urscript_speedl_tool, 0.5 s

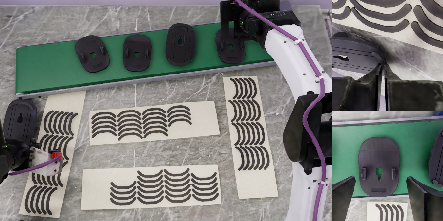R 218 755 562, -6 74 67, 99 -1 10, 79. L -371 841 254, 5 88 46, -11 47 -88, 4. Camera 863, 2 92 39, 100 -2 0

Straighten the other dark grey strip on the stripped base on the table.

speedl(in_tool([0.000, 0.000, 0.000, 0.00, 0.00, 0.00]), a=5) # right
rq_move(21) # right
speedl(in_tool([0.002, 0.002, 0.002, -0.01, 0.00, 0.00]), a=5) # left
rq_move(255) # left
